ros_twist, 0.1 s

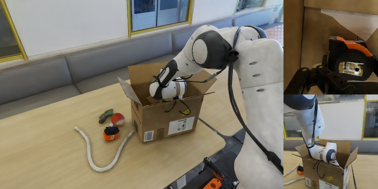R 553 -110 29, -15 8 -99, 98 -12 -16, 70. Camera -30 429 790, 69 -44 -58, -53 -85 0

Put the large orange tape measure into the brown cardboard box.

twist: {linear: {x: -0.004, y: -0.002, z: 0.005}, angular: {x: 0.00, y: 0.00, z: 0.00}}
gripper: {position: 0.036}
